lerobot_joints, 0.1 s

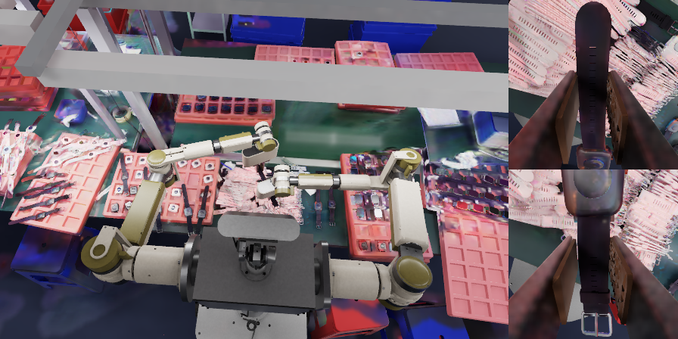R joints -14 79 -104 -111 -88 -112, 376 -49 195, 11 6 -99, 42 -91 -1, 22. L joints 7 95 -65 -84 88 -98, 500 13 207, -1 1 -100, 46 -89 -1, 19. Camera -128 2 1357, 47 2 -88, 7 -100 1
{"right_j1.pos": -14.4, "right_j2.pos": 79.0, "right_j3.pos": -104.4, "right_j4.pos": -110.6, "right_j5.pos": -87.9, "right_j6.pos": -111.6, "right_grip.pos": 26, "left_j1.pos": 7.1, "left_j2.pos": 95.0, "left_j3.pos": -65.2, "left_j4.pos": -83.5, "left_j5.pos": 88.2, "left_j6.pos": -97.5, "left_grip.pos": 22}

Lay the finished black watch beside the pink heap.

{"right_j1.pos": -14.4, "right_j2.pos": 79.0, "right_j3.pos": -104.4, "right_j4.pos": -110.6, "right_j5.pos": -88.0, "right_j6.pos": -111.5, "right_grip.pos": 13, "left_j1.pos": 7.1, "left_j2.pos": 95.0, "left_j3.pos": -65.2, "left_j4.pos": -83.5, "left_j5.pos": 88.3, "left_j6.pos": -97.3, "left_grip.pos": 16}
